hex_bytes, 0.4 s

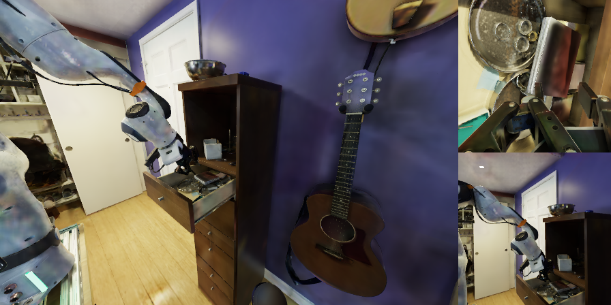R -156 270 619, 31 77 55, 39 -63 67, 41. Camera 489, 0 30 96, 100 0 0

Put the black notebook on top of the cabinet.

82483E8A779F7A7882865
